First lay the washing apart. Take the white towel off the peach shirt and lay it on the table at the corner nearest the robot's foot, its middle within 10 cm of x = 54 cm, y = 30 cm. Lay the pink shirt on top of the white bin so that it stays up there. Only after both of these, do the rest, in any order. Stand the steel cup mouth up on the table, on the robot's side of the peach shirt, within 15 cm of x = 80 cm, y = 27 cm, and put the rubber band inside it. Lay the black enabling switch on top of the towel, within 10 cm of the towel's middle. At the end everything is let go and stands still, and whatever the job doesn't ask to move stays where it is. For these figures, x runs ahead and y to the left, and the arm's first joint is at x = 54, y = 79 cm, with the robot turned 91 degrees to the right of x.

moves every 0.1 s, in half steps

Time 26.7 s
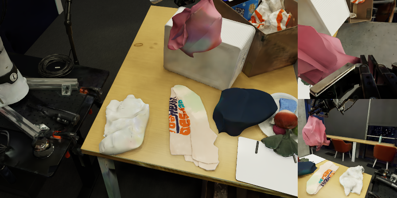C547 R550589448578553534548415522009e387542452

R524444606
R527456592
R524474564
R529486563
R533492571
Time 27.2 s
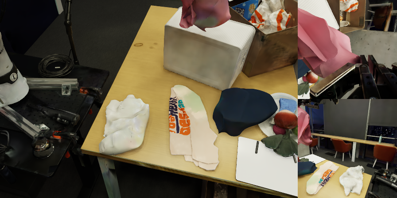C547 R554581464578552535548415521009e389544457

R538492583
R531494570
R534500575
R537504578
R541506587
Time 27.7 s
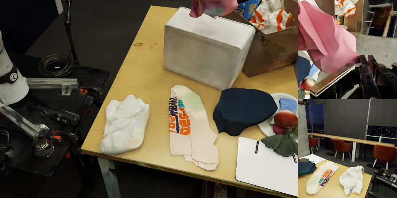C547 R560581477578552535548415520009e394549464

R536506576
R537508578
R539508581
R543508588
R533506569
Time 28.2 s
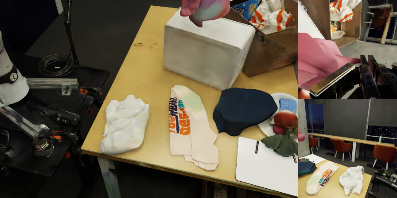C547 R567582491578552534548415520009e400556471

R532518566
R531530562
R518548540
R507564520
R492572492
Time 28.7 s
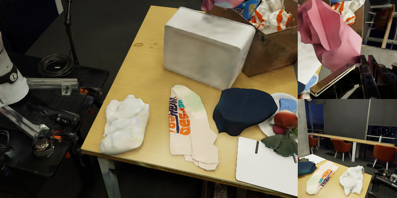C547 R571589498578553533549415521009e405562474

R477576471
R469564469
R459566468499494502491
R449570472501492502491
R450556485501490502491
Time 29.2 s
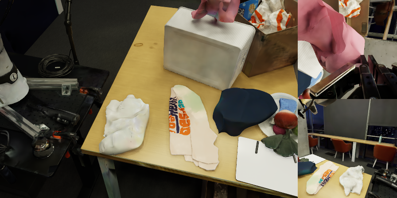C547 R570600489580551530548414519009e405562474

R443574487499488504491
R440594490498488508491
R446588502498488508491
R450578501498490506491
R457556499499490502491
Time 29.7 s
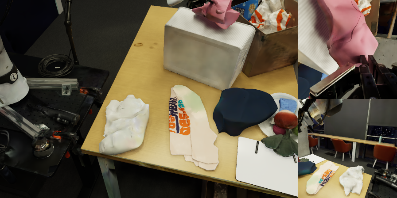C547 R566614485579553531549415520009e404560472

R460544496500490500491
R463526499500490500491
R465520499500490500491
R466514503502492501491
R468516504502492501491
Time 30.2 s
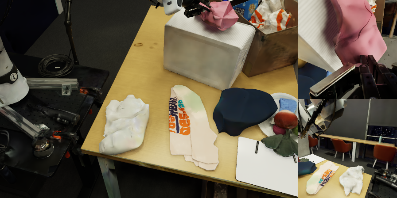C547 R563620482579553531549415520009e404559471

R470516504500492500491
R470516504500492500491
R470516504500492500491
R470516504500492500491
R472514505500492500491
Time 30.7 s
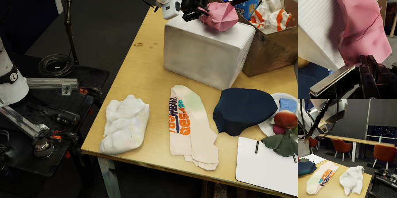C547 R562624480579553532549415520009e404559470

R473510507500492500526
R475504508500492500526
R477500510500492500525
R478498513500492500515
R478496513500492500506
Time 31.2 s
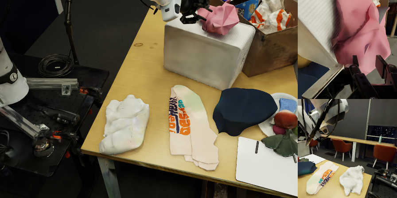C547 R562625480578554532549416520035e404559470

R478494513500492500500
R481494509502494501500
R484494506
R488496505
R495500505
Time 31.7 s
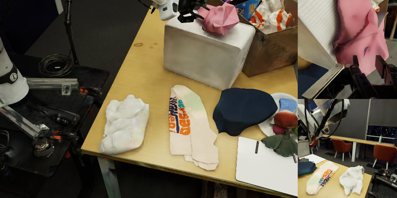C547 R559624481578553534549415521035e402557469

R499502502
R502504501
R504504501
R504502499
R504502499
R504502499
R504502499
R504502499
R504502499
R504502499
R504502499
R504502499
R504502499
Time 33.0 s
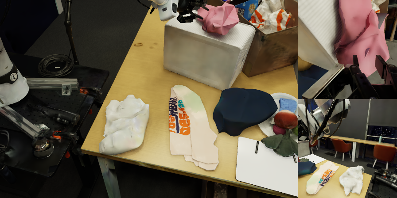C547 R558625481577554535549416521035e402557469

R504500499
R504498499
R504498501
R504496501
R504498501
hold
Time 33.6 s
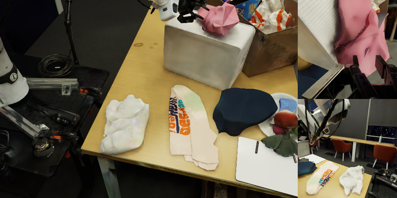C547 R559624481577553534549415522035e402557469

hold
hold
hold
R476478489
R452454479
R425446470499498504500
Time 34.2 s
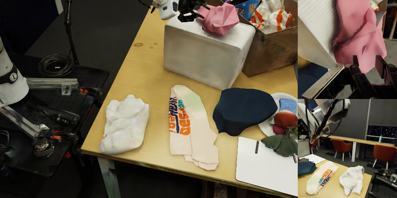C547 R559622480578553534548415522035e401556468

R400446463498494506500
R404462470500494508500
R394482470501490513540
R386500468498488516540
R396510472498488516540
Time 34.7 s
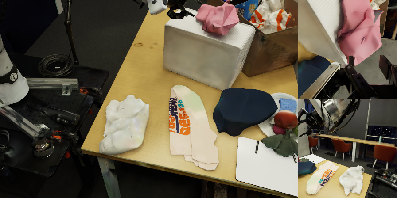C547 R547616472575556534550418526052e391547462

R391520473499484518533
R389528475498480522524
R385534472498478524515
R384538469498478524505
R383538471498478524500
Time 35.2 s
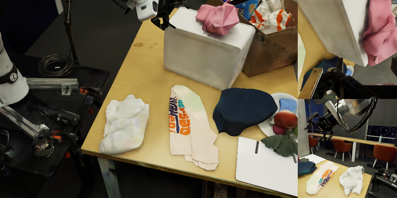C547 R533622465564567539557425535080e384541454

R383540471498476524500
R405528483499482518500
R408528482500482516500
R406530481497480518500
R399536473496478522500
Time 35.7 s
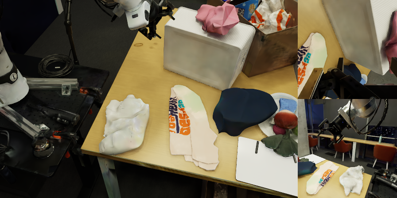C547 R519630459551575542561434545079e378538447

R415526477498484516500
R414526475498484516500
R409528476497482518500
R400534471497480520500
R419524478498484516500
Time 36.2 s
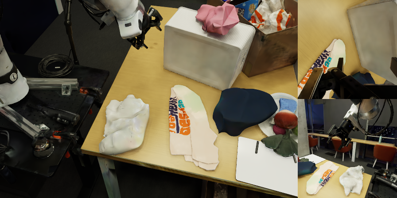C547 R506637453537582544562443553079e375537442

R417524476498484516500
R414526475497482518500
R405532469495480519500
R422524475498484516500
R420524475498484516500
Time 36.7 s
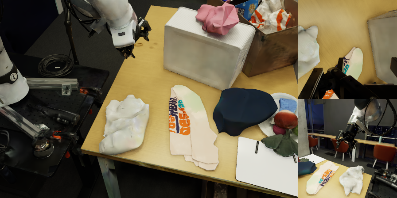C547 R494644447524587544563452561079e373536438

R416526474496482515500
R407532467493478517500
R422524475496482514500
R422524475496480514500
R416526472496478515500
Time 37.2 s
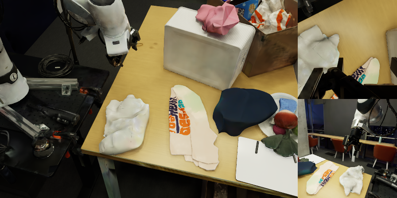C547 R482650441510590542562461568079e372536436

R410532466493476517500
R425524472497480512500
R425526472497480512500
R419530468496478514500
R410536464493476517500
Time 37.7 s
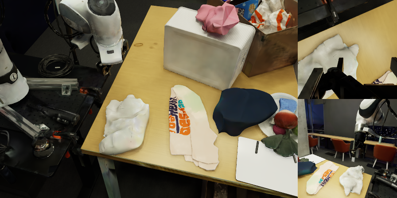C547 R469657435495592540558470576079e371536435

R427528470494480513500
R428530468494480513500
R424534465494478515500
R416540459491476518500
R430534467494480515500
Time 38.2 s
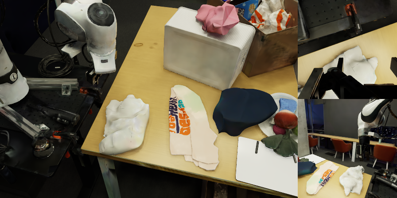C547 R458662430484592536553477582079e372536435

R429536465494480515500
R425538462493478517500
R416542457491476518500
R431534465492480514500
R429534465494478515500
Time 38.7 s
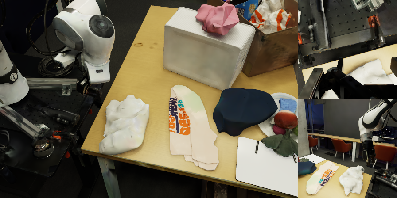C547 R445670423470591529546487588079e375537437

R425536462493478517500
R420538458493476519500
R431532463494480515500
R438530467494482513500
R446524471495482511500
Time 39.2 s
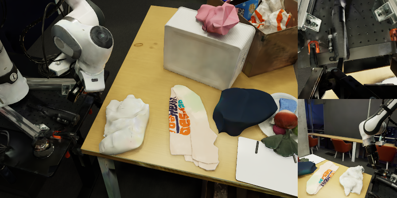C547 R434676418458588522538495592079e378538439

R449522472497484512500
R455518476497486510500
R462516478498486508500
R466512481498488506500
R471510484498488506500
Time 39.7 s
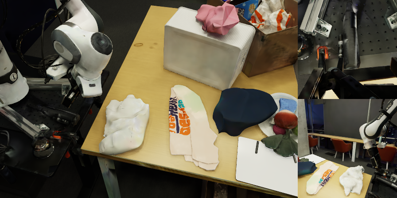C547 R428679414452586518533498594079e381539440

R473510485499490504500
R473508485499490504500
R473508485499490504500
R477506486499490504500
R482504489499492502500
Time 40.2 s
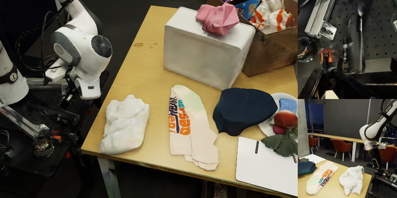C547 R425681413449585516531500595079e382539441

R486502490500494500500
R489502493500494500500
R489500493500494500500
R489500493500494500500
R491500496
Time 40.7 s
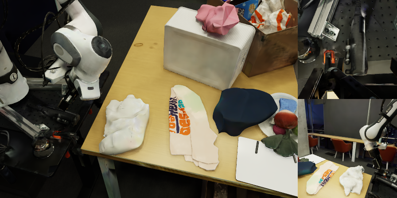C547 R424681412448584515529501596079e383540441

R496500499
hold
R503498505
R503498505
R503498505
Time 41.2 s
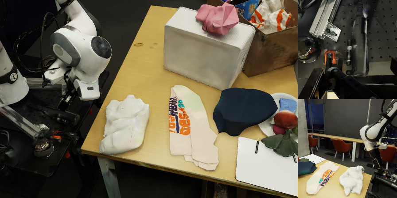C547 R423681412448584514528501596079e382539441

R501500504
hold
hold
hold
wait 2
R485526502
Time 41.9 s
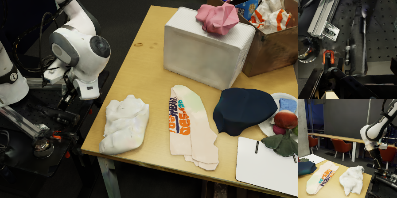C547 R423681412449585515528500596079e382539440

R470550504500504500500
R458570510
R454580510499506502500
R457580507
R462574504
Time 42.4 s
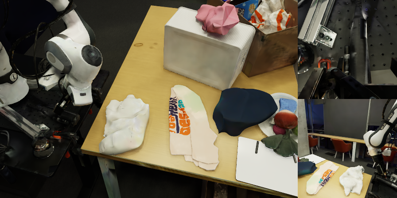C547 R417691415450585516531500595079e385540442

R473558499
R478548496
R485542496
R486538496
R488530497
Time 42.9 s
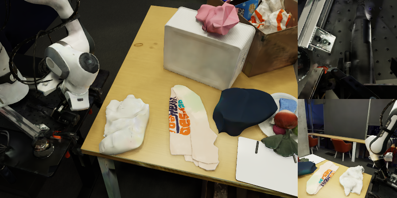C547 R412699416449585515531501595079e391544446

R489526495
R491524496
R490526497
R493522496
R493524496
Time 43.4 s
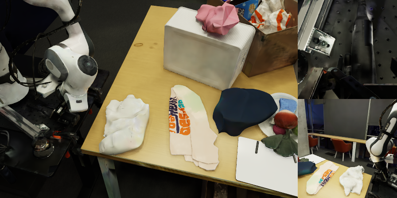C547 R410702416449585515531501595079e393545447

R493524496
R493520494502500501460
R495516495502500501460
R498514493502500501460
R500512494502500501460
